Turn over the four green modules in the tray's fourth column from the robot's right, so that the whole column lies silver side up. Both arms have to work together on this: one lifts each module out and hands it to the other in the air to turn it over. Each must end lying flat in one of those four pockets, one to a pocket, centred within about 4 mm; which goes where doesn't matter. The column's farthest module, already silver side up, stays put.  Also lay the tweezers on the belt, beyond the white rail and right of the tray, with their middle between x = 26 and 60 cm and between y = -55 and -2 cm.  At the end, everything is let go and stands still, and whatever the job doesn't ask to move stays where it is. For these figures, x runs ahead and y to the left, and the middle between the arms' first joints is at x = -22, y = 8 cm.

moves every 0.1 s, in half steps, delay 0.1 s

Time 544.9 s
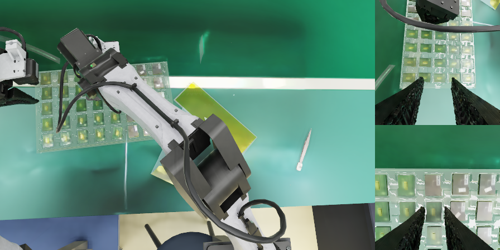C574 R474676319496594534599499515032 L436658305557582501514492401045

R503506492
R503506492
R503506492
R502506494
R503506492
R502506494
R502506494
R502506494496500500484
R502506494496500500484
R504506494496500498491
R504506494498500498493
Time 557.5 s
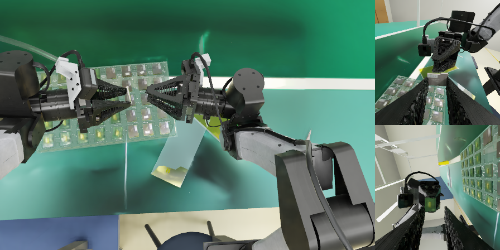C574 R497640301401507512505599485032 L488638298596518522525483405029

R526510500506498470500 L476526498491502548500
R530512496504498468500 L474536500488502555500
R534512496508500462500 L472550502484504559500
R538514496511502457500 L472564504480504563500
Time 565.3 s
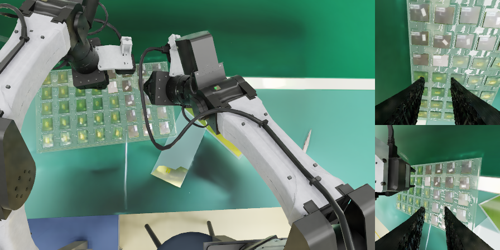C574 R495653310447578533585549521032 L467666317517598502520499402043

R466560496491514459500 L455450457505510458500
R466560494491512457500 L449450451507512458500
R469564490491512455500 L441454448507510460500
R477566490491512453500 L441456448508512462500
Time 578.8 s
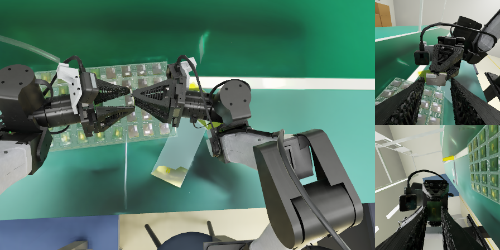C574 R489639298400499509497598479023 L490639297596510525527480406043

hold
hold
L500498502500500498480
L500498502500500498480
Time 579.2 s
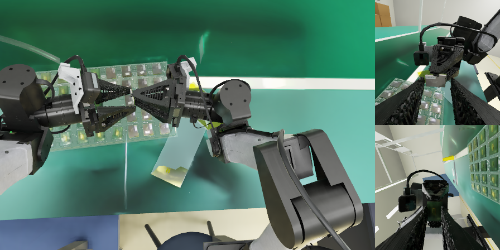C574 R489639298400499509497598479023 L490639297596511526527481406038

L500498500500500498489
R500498502500502500490 L500498498502502498494
R500498500 L500498498502502498494
R500500500500502500504 L500498498502502498494
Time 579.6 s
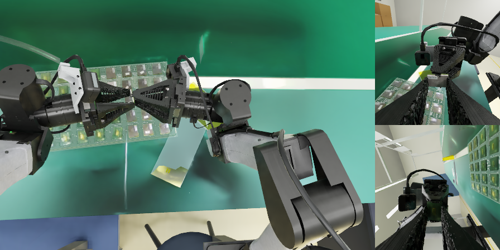C574 R489639298400499508497598479023 L490639297596511526528481406029

R502500502 L500500498500502498504
hold
R500504500
R500506500 L500504496
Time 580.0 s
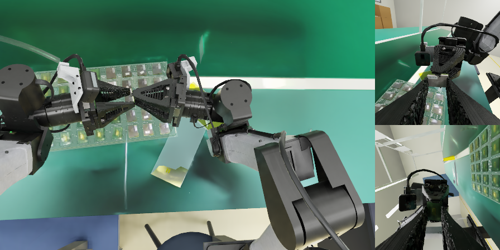C574 R489638298400499509497598480023 L490638297596510526528482406029

R500506500 L500504496
R502506500 L500504496
R500506500 L500504496
R500506500 L500504496
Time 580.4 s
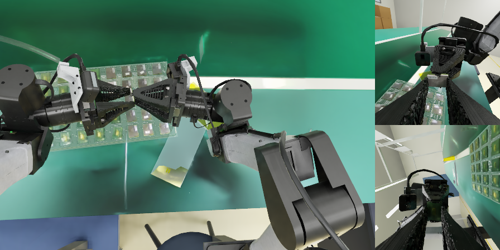C574 R489638298400499509497598480023 L490638297596510526528482406029

R500506500496500500490 L500504496
R500506500498500500504 L500504496
R500506500 L500504496
R500506500 L500504496
R500506500 L500504496
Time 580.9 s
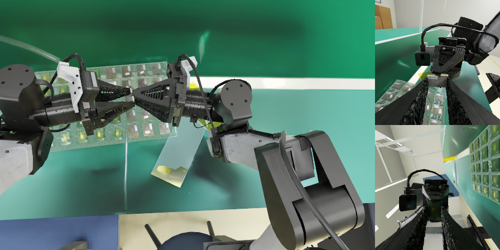C574 R489638298400499509497598480023 L490638297596509526528482406029

R500506500498500500514 L500504496
R500506500498500500509 L500504496
R500504500498500500505 L500504498
L498506502
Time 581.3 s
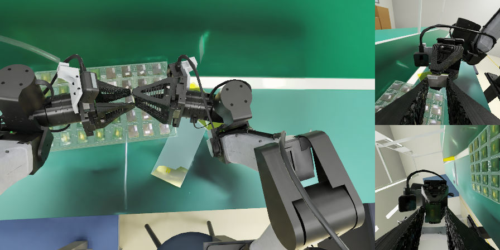C574 R489638298400499509497598480033 L490638297597509525526482405029

L498506504
L498506504
L498506504
R514502503 L490504501
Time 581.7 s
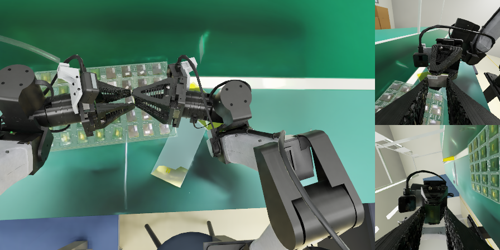C574 R489638298400499509497598479032 L490638296597509524526482405029

R530502508 L484504499
R536502506505498492500 L484504497497498508500
R538500504509496487500 L484504497497500516500
R530498496513494481500 L488498497499504522500
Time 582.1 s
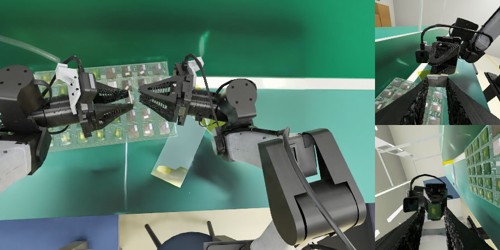C574 R493641301401501513498597476032 L489640296596511525527479406029

R525484492519492479500 L488484501504504528500
R524478494523492477500 L486488503504504534500
R524482498524490475500 L482502499499504540500
R528488496522492473500 L478514499497506550500
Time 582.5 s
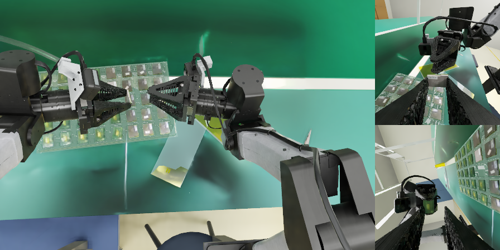C574 R498642302402512514509597480032 L488639297595522522526482405029

R531494492520492471500 L476520498494506556500
R535498490522492465500 L476532498490508559500
R537498490525494461500 L476548494486508561500
R539500490527494458500 L476558492484510563500
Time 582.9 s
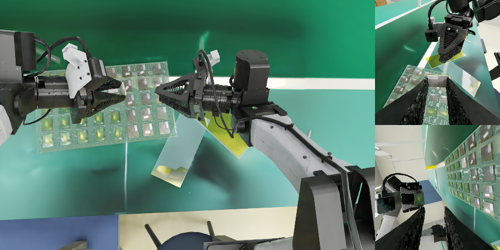C574 R502645303405527514525596486032 L484639301587544522529490405029

R539500484529494456500 L478554493484512563500
R537502486529494454500 L476550500486512563500
R533500488531494454500 L474550502488512561500
R531498492531496454500 L472552502488512563500
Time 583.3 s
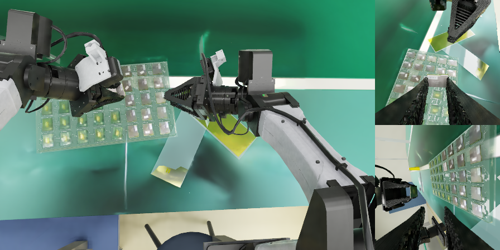C574 R508650302413547516546588494032 L483646303572567515527493404029

R526498494533496454500 L472554502488510563500
R522498495533496454500 L472554504488510563500
R514502493533494454500 L472554506488510563500
R509512487531494454500 L470556506490510563500
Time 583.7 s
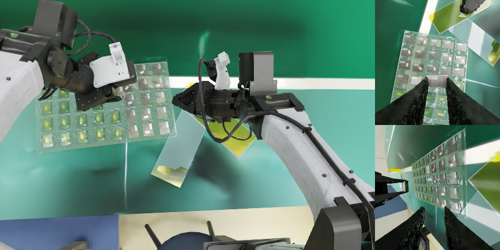C574 R513655302426564523566575503032 L481655306552585509525496403029

R511522483527496454500 L468556506490510563500
R509510489522498467500 L468556502490510563500
R506490500519498481500 L470550502490510559500
R503474508518496493500 L470538498491508550500
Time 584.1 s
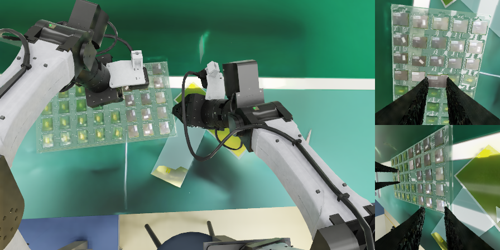C574 R514661299441577526580559508032 L480665308527596504521498402029

R497468508518496497500 L472528494491504540500
R494466506516494501500 L472520494494502532500
R492466505516494503500 L478516495494502526500
R490470503512494503500 L484514493495502522500
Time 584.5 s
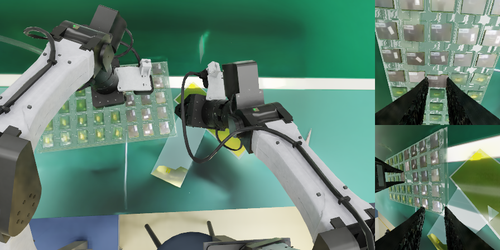C574 R516661300444578528583556509032 L478671309512599502518500402029

R492482503508494503500 L486514493495502520500
R492492501 L488512495495500518500
R496494504 L488514497495500518500
R496494504 L490512497495500518500
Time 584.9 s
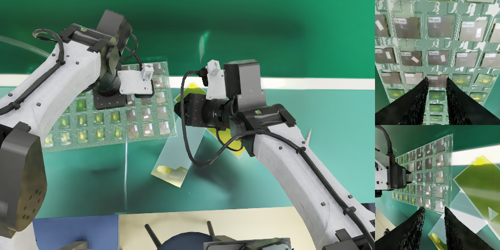C574 R515658300443577530582555513032 L477674308506600500517499401029

R496496504 L492506499497500514500
R496494504 L492498499497500512500
R496496504 L492492499499500510500
R496496502 L492492499499500508500
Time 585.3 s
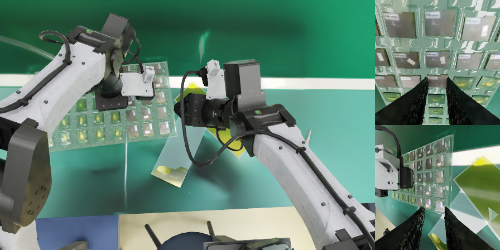C574 R515658300443577530582556513032 L476676308503600499517499401029

R498496502 L492492499497500508500
R498496502 L494492500497500508500
R498498502 L494494498498500506500
R500498504 L495498492496500506500
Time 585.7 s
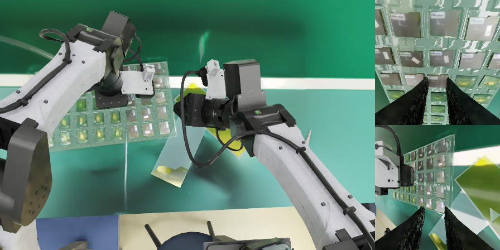C574 R515658300443576530582556514032 L476675309501600501517501401029

R500498504 L495502488494500504500
L497502492
L498502496
hold
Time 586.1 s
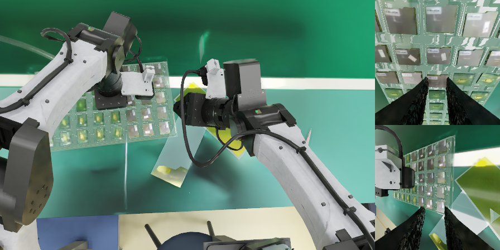C574 R514657300442576530581556514032 L476675308499600499517499401029

hold
hold
L500498502502500500514
L500498502502500500506
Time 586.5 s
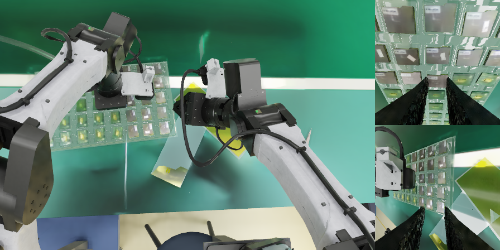C574 R514657300442576531581556514032 L475675308499600498517498401031

hold
hold
hold
hold
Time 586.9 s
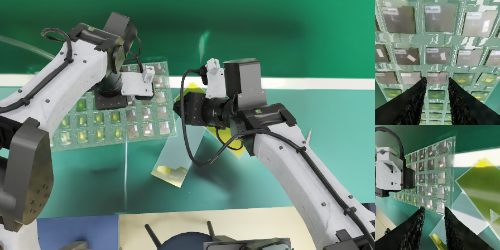C574 R514657300442576531581556514032 L475675308499600498517499401036

hold
L502488504504500498500
L504476506508500497500
L505458510512500495500
L505440512516500493500
R472504498501502492500 L499428510517500481508
R442504496501502484500 L494420506514500469508
R434506498501502480500 L492432501508502466505
R434508504502506474500 L475448488503504460500
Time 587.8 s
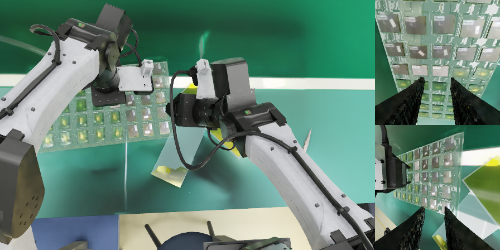C574 R508657299443577529582554517032 L475667309505600505518504402043

R443514510502512470500 L463460476499508456500
R453518509502514470500 L468464470497510458500
R458526501500514466500 L460460471503510456500
R468532498498516462500 L456460467503512454500
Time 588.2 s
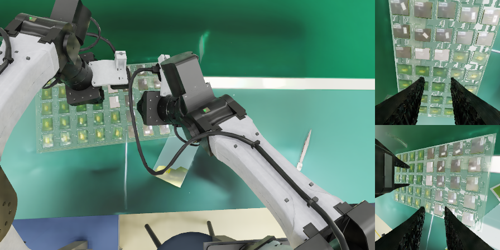C574 R493656300449581530586546521032 L466663308520598503522499402043

R470534498499514460500 L451464459503512454500
R474538494499514460500 L442466460503512456500
R484540495499514458500 L443468454503514460500
R490540495499514458500 L447470450503516460500
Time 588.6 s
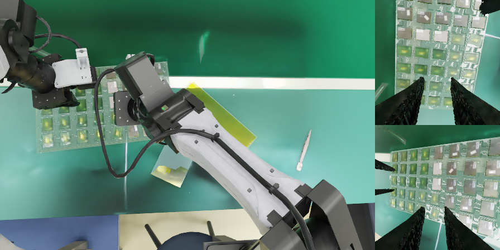C574 R482659300461586532592534521032 L454661305536593503522495403043

R496542494499512456500 L447472448504514462500
R507542492499512458500 L453476451504514464500
R515540491499512460500 L465480454502512468500
R523536491498512462500 L477482458502512470500
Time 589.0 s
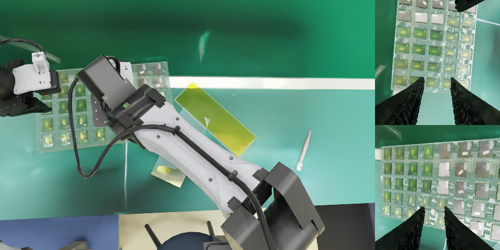C574 R475663300473590533596521520032 L441659300546589504520494402043

R529530492500510468500 L492486467500512474500
R529532492500508472500 L506490476499510478500
R529536492500508474500 L515492487499508482500
R526538494500508476500 L516490493501506484500
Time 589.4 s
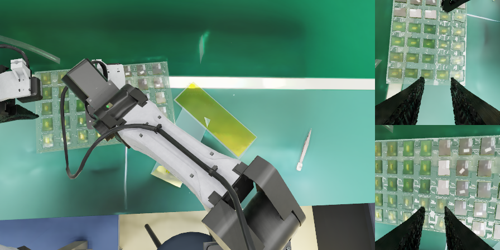C574 R474666300481592534597514519032 L437659296551586502516493402043

R525538492500506476500 L516488495501504486500
R524534494499506478500 L514490495501502486500
R522530493499506478500 L514490495501502486500
R522530495499506480500 L512492495499502488500
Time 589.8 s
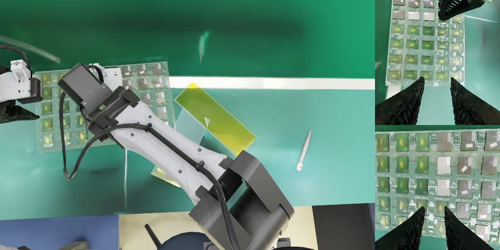C574 R474670300485593534598510519032 L438658296553585502515493401043

R524528494499506480500 L508494497499500492500
R527522492499506480500 L502496498
R527518492501506482500
R529514492501506484500
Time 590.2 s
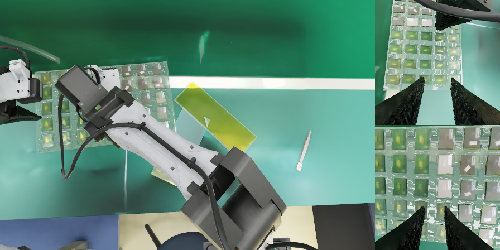C574 R473672300486593534598508518032 L439658295557582501514492401043

R529514492501506484500
R528514494499506484500
R528514494499506484500
R527514492499504486500
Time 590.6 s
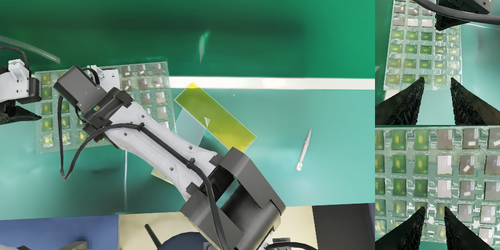C574 R473672300488593535598506517032 L439657295557582501514492401043

R520510493499502488500
R512508495499502492500
R508506497
R504504496
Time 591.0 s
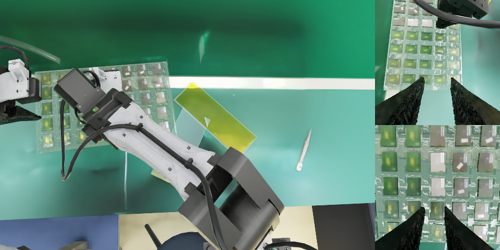C574 R476673300493593535599501516032 L439657295557582501514492401043

hold
R498498502
R496498502
R496496502
R496496502
R496496502
R496498502
R496498502
R498498502
hold
R500504498
R500510498498498500500
R502516496496498498500
R502522494
R502524494496498496500
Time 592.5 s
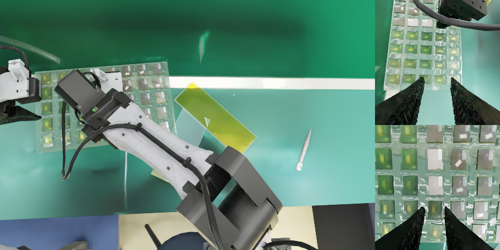C574 R476674299495594534599500515032 L439657295557582501514492401043

R502520496
R502514496
R500510496
R500508498
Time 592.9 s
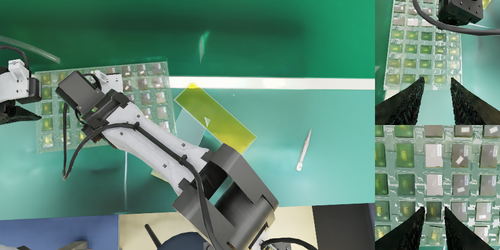C574 R477676299496594533599499515032 L439657295557582501514492401043

R500508498
R500506498
R500506498
R500506498
R500506498
R500506498
R500506498498500500484
R500506498498500500484
R502504498498500500491
R502504498498500500493
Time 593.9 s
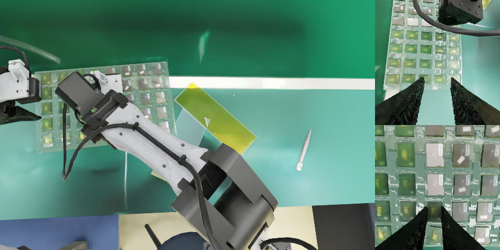C574 R476676299496594533599499516023 L439657295557582501514492401043

R502504498498500500493
R502504498498500500493
R502504498
R502504498
R502504498
R502504498
R502504498
R502504498
R502504498
R502504498
R502504498
R502504498
R502504498
R502504498
R502504498
R500488500502500502490 L522488499503498490500
R498474504504500504490 L542476497503496480500
R496454506507500508504 L560466496504492472500
R492434507511500513500 L575458493504490466500
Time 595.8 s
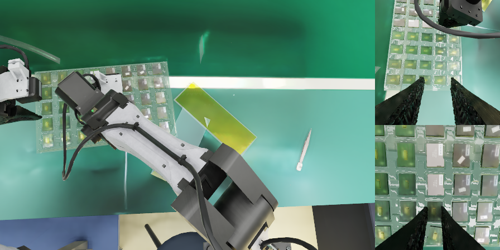C574 R476676299496594533599499516023 L440657295559581502515492401043

R492418505507500522500 L581456491504490462500
R492400505504502532490 L581456493505490460500
R490390507501502544490 L578460495503490458500
R489386509499502554504 L576460497503488458500
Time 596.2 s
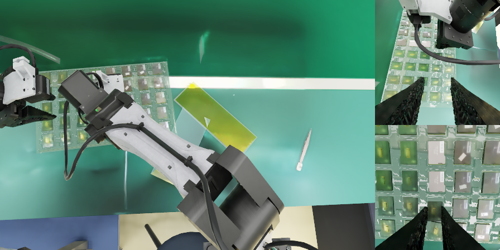C574 R476674297490595530599505516023 L450651294569572505517491402043

R487390513498502560500 L574462497505488458500
R483394515498502564500 L572460499505488458500
R477394515498502566490 L570460501507488458500
R475392514500502568490 L570460505507490458500
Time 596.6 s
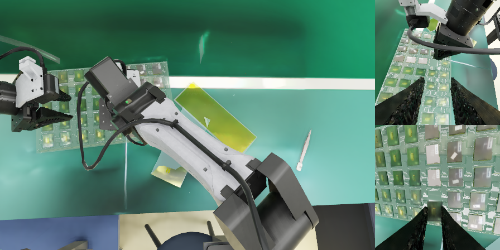C574 R479668297472593522596526511023 L459648294579561509520489403043

R475388514500502568504 L568464504505490458500
R477386515502504568500 L566462506507490456500
R477386517501504570500 L562464506507490456500
R479386515501502570490 L558464506507490458500
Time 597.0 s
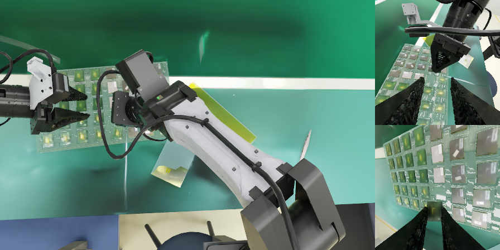C574 R480664297451586515587549505023 L468645294587548514523486404043

R483386515501502570490 L552464509509490460500
R485382517501502570504 L546466509508492462500
R487382515503502570500 L540468509510494467500
R487380515503502570500 L533468510510496469500
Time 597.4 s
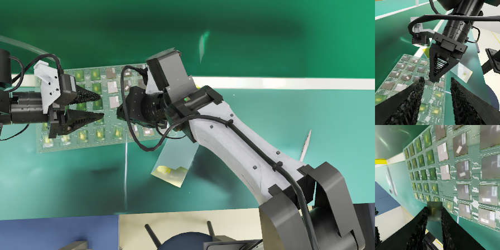C574 R482660297431572510572570495023 L474643294591536519527483405043

R491382511505500570490 L532470508510498473500
R495380514505500570490 L528470506510500475500
R499378514507500571504 L526470504510500477500
R501376514507500571500 L524472500511502479500
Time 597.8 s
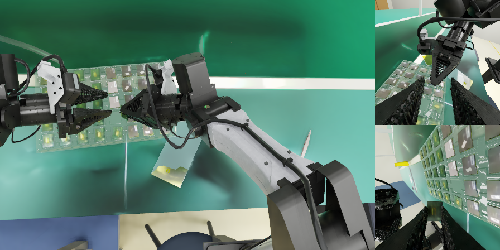C574 R484657296415552508551585484023 L478642295593527523529480406043

R503378512510498569490 L524472498511502479500
R507380510510498567490 L524472498513502481500
R509388511512498561504 L522472497513504483500
R509402509510496555500 L520472497513504483500
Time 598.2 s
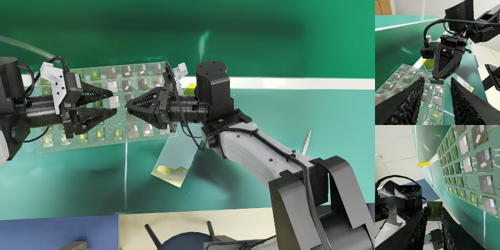C574 R487651297404528509525594476023 L481642296594520526530478407043

R512414507511496549500 L520472495513504483500
R514416505511496547500 L521480491511504485500
R510418505516498535500 L526482494511504487500
R504422502520498525500 L528486496511506491500
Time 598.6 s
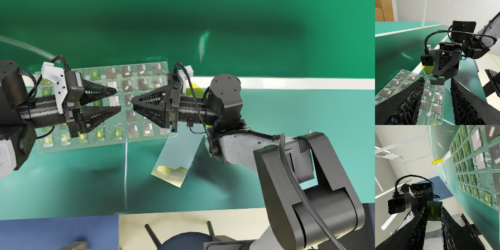C574 R489648298401509510506595470023 L483640297595514527530478407043

R500424500523498518500 L528494496508506495500
R500438500521498511500 L524502498504504496500
R502450502517500509490 L522506499
R502456502516500507490 L520508501
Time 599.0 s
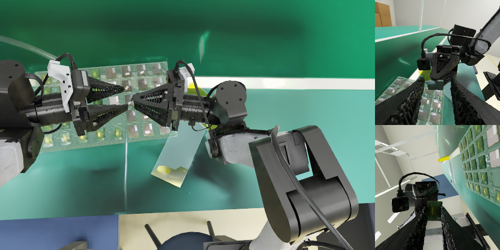C574 R489644298400502509500596472023 L487637297596511525527480406043

R502460504516502507504 L520510503
R502466504512502505500 L514510503
R502470504510502503500 L508512503
R500476504508502503490 L504512502
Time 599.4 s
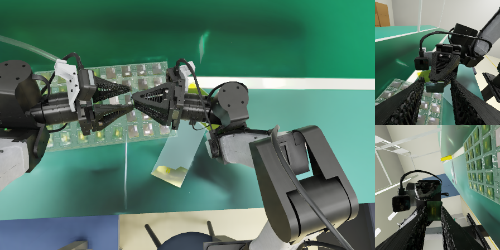C574 R489641298400500508498597475023 L489637297596510524526479406043

R500480504506502502490 L504512500
R500492504504500500504 L504512500
R500498504 L504512500
R498498504 L502512498
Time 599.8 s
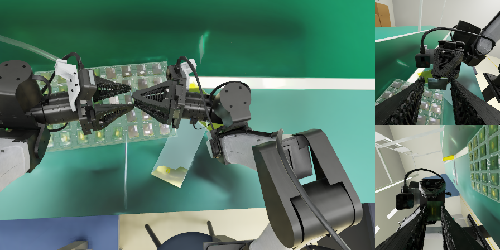C574 R489639298400499509497598478023 L489637297596510525526480406043

L502508498
hold
R500504500498500500490
R500504500498500500504
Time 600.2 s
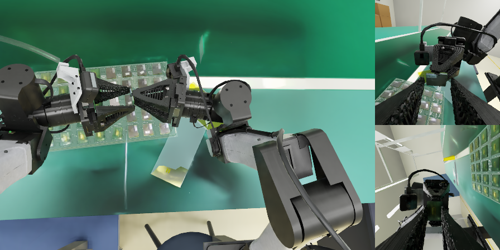C574 R489638298400498509497598479023 L490638297596510525527481406043

hold
hold
R500504500498500500490
R500504500
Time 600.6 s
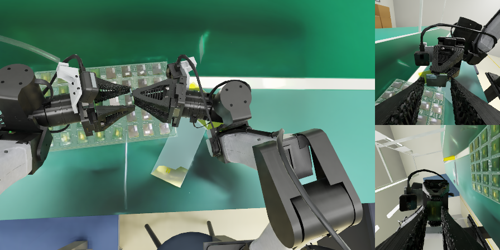C574 R489638298400498509497598479023 L490638297596510526527481406043

R500504500498500500504 L500500500500500500480
L500500500500500500480
L500500500500500500489
L500500498500500500494
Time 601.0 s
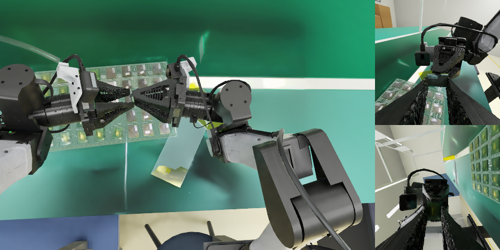C574 R489638298400498508497598479023 L489638297596510526527481406029

R500504500498500500490 L500500498500500500494
L500500498500500500494
R500502500498500500504 L500500498500500500504
hold
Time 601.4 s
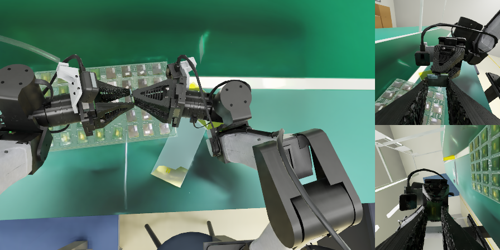C574 R489638298400498508497598479023 L489638297596510526527481406029

hold
R500502500500502500490
hold
R500502500500500500514
